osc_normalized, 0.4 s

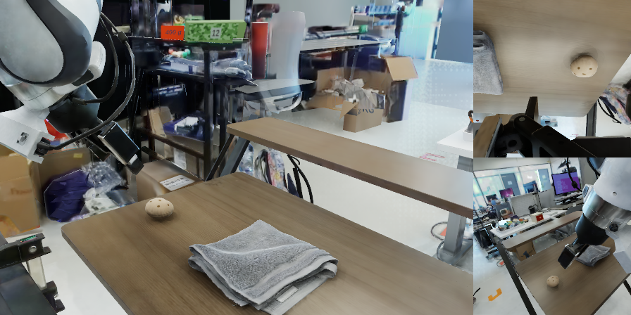R 515 236 146, 56 9 -83, -17 99 0, 89. Camera 252 -398 395, 59 73 -34, 78 -62 0

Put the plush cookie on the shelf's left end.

[0.100, 0.069, -0.141, -0.008, -0.002, 0.005, -1.00]
